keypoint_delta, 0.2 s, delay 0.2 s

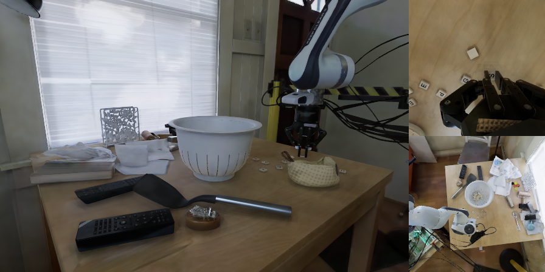R 342 241 793, -1 100 0, 93 1 -37, 17. Camera 275, 0 23 97, 100 -1 0

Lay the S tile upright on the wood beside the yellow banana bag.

R515507483516501493486501510
